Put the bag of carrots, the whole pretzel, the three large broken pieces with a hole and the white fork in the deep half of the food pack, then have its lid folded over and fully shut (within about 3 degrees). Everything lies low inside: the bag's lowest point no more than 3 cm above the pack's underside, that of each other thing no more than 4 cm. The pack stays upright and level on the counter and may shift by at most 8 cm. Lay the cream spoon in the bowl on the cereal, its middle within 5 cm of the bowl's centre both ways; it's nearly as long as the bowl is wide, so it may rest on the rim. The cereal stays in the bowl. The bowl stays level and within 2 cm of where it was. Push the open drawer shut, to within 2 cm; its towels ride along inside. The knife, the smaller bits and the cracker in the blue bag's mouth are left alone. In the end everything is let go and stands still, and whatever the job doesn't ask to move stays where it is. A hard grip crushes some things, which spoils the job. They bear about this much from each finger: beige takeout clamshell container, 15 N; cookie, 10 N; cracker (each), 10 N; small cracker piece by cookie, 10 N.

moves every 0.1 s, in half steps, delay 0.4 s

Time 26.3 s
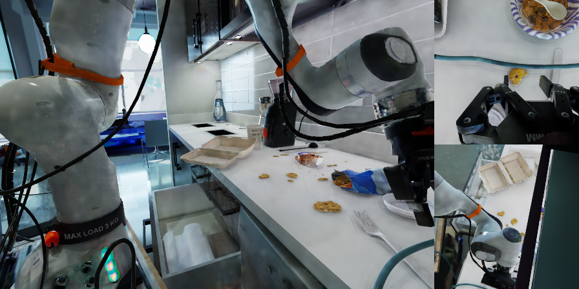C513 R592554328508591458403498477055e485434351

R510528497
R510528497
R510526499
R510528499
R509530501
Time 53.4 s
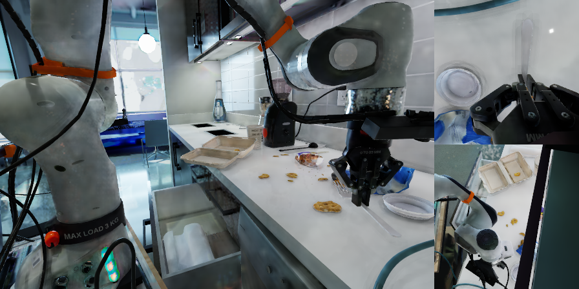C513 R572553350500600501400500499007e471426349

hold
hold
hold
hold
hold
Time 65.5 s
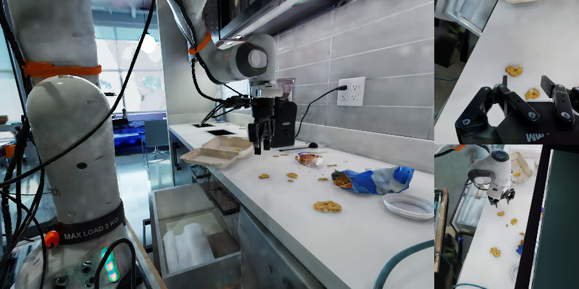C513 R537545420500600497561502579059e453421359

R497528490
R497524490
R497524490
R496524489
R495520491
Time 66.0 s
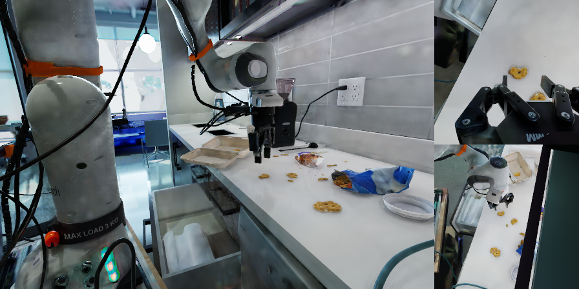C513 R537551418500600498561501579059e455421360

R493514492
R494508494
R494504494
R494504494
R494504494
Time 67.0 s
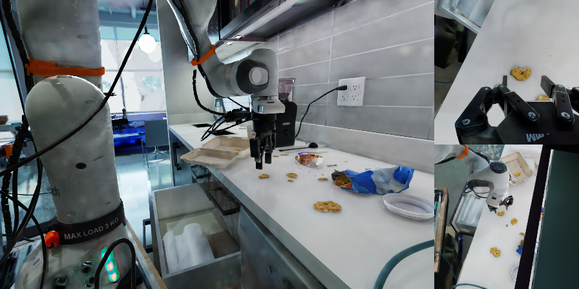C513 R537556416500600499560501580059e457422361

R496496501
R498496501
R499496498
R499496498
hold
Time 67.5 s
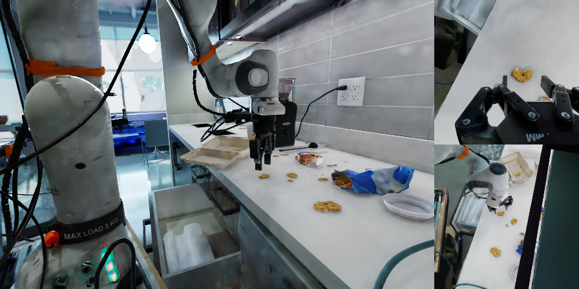C513 R536556416499600500560501580059e457422360

hold
hold
hold
hold
R502516499
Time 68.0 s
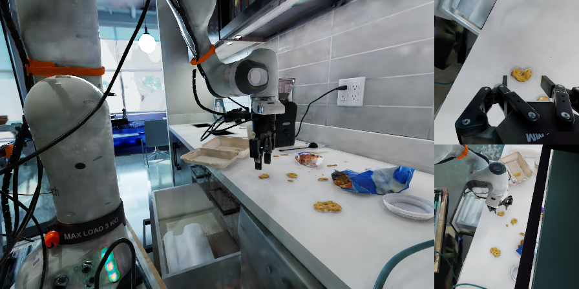C513 R536556416500600500560500580059e457422360

R503528501
R504532501
R505536503
R508538504
R510532505
R510530505
R510530505
R510528505
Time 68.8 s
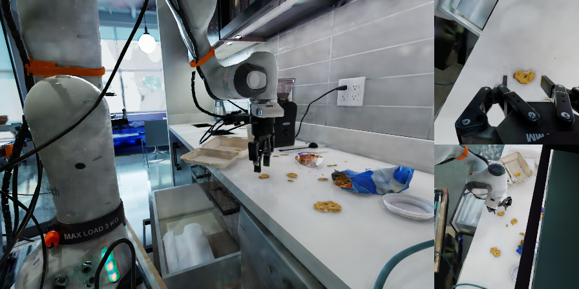C513 R535558416500600500560500580059e458422361

R510530505
R509532503
R509530503
R509524503
R509520503
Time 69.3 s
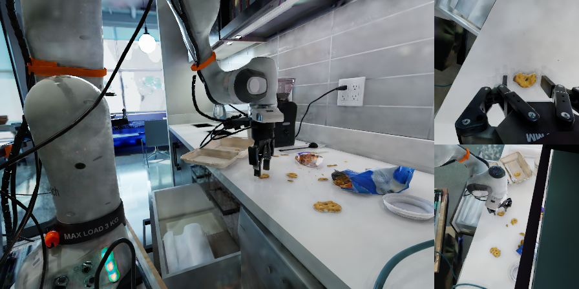C513 R535561416499600500560500580059e460423362

R509514503
R509512503
R509512503
R509512503
R509510501
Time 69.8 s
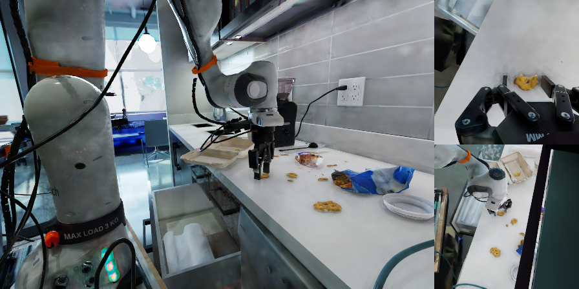C513 R535564416499600500560500580059e461424363

R509506501
R506506500
R504506501
R504506499
R501506497
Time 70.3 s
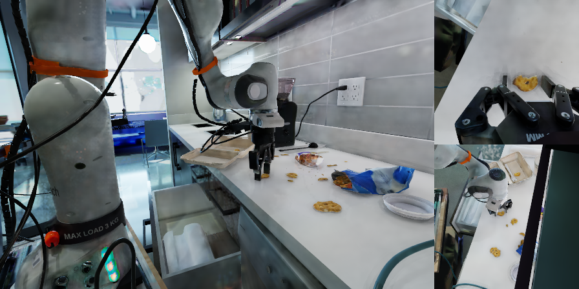C513 R536565416499600500560500580059e462424363

R499506496
R499506496
R499506496
R499506496
R499506496
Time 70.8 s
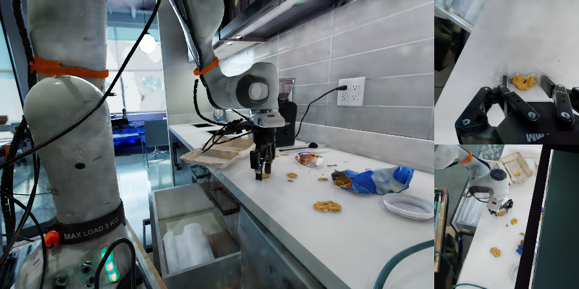C513 R537565417500600500560500580059e463424364

R499506496
R499500496
R499494496
R497494497
R497494497
R497494497
R497494497
R497494497498500501486
R497494497498500501486
R497494497500500500488
R494494495
R494494494
R494494494
R494494494
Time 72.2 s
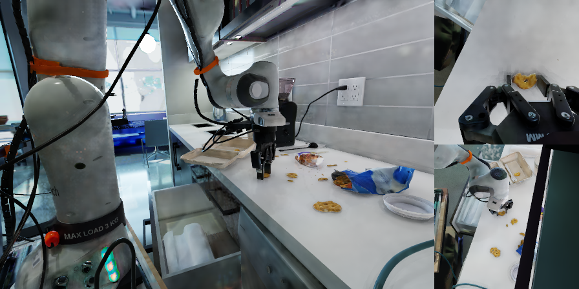C513 R537564417500600500560500580046e462424363

R494494494
R494494494
R494494494
R494494494
R494478494
R492460496
R495440497
R496422501
R499434504
R500452506
R500472506
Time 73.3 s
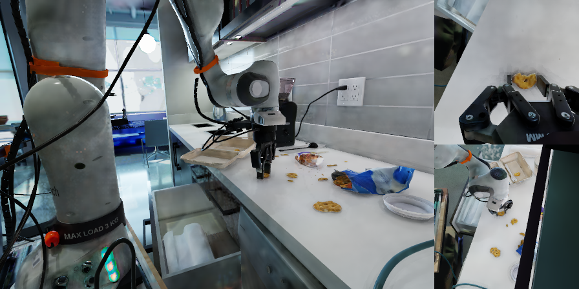C513 R537563416499600499560501580045e461424363

R501486508
R499490509
R499492509
R499492509
R498492507
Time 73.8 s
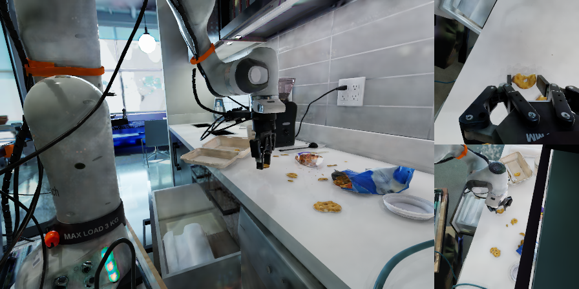C513 R537555415500600499561501580045e456422360

R498494507
R498496507
R498500507
R499502504
hold
hold
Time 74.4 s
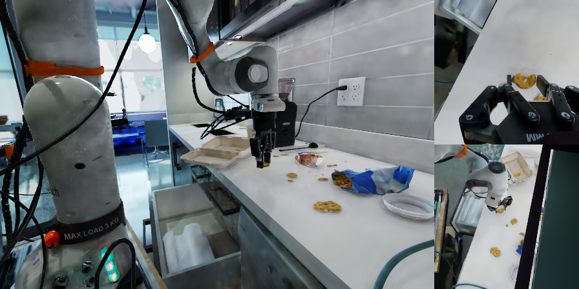C513 R537554416500600500561500580045e456421359

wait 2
R499474509500494500500
R497446516500488500500
R489414545500476500500
R481394571500468500500
R473414588500468500500
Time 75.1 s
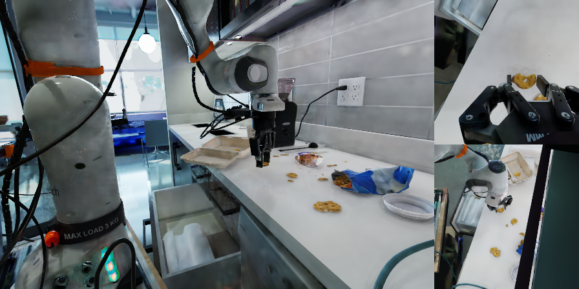C513 R536553416500600500560500580045e455421359

R471444593499472498500
R472474591499476498500
R485496564500482500500
R491506564498484501500
R493510569498482501500
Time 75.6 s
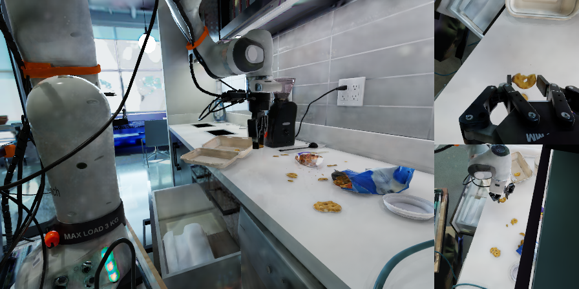C513 R533539427499600500546500589045e451420358

R491512585498480501500
R495512571498484501500
R494512575497484499500
R497512576497484499500
R494510586497480497500
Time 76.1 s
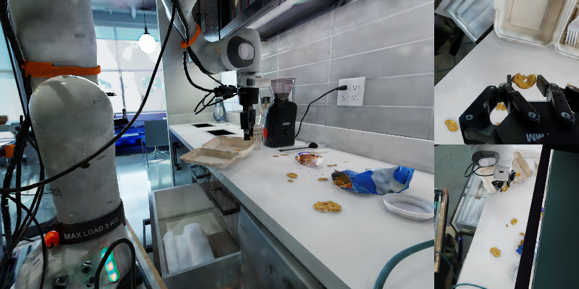C513 R528536441500600501535499594045e452421362

R499510570495484497500
R500512571495484497500
R501512575495482497500
R499512584494480495500
R503512568496484495500
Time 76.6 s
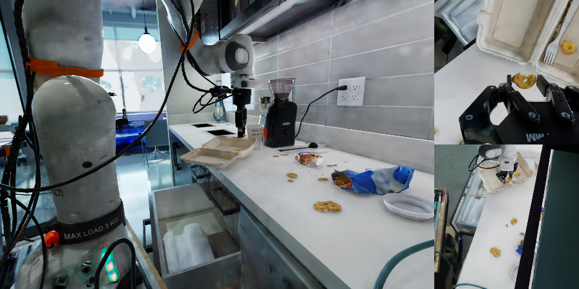C513 R522536457498600502524499597045e456423368

R502512573496484495500
R503512577496482495500
R500512586496480495500
R504512572496484495500
R505526574496484495500
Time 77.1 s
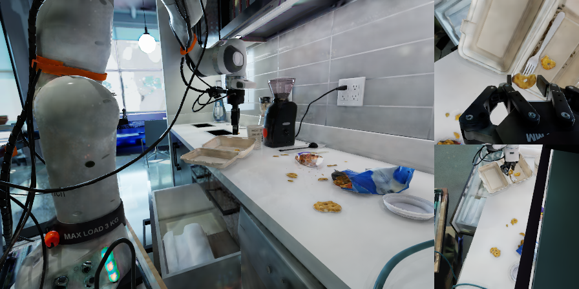C513 R518536471498600502513499599045e460427374

R505538576496482495500
R501546584496482495500
R506542565496486495500
R510558551496492495500
R516568537496496495500
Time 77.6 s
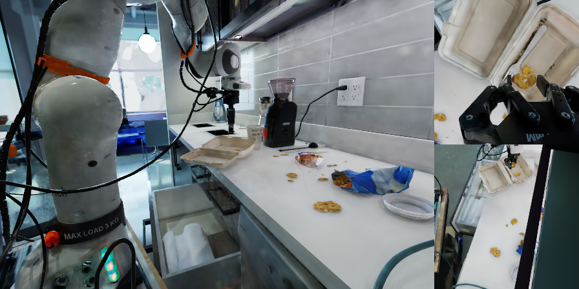C513 R514536484498600502502498600045e463431382

R519572527496498495500
R521566525498500494500
R522560522500500494500
R523550520501502491500
R522544516501502491500
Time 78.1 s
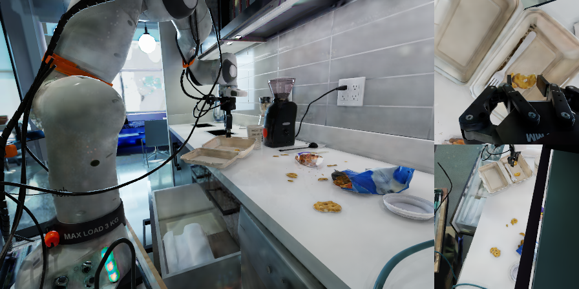C513 R511544494497600500495500600045e467438389

R521538514501502491500
R521530512501502491500
R522528510501504489500
R523530507499504490500
R523532507499504490500
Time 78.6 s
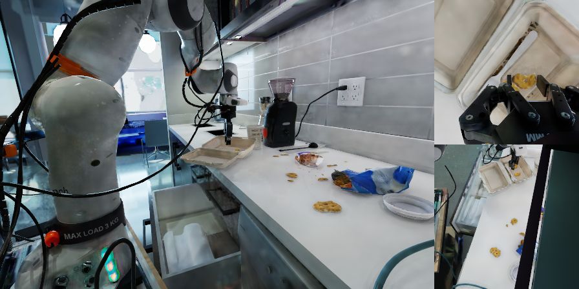C513 R511553496496600500494500600045e470442393

R523534507499504492500
R523528507501504491500
R525522507501504489500
R525516505501504489500
R524514503501504489500
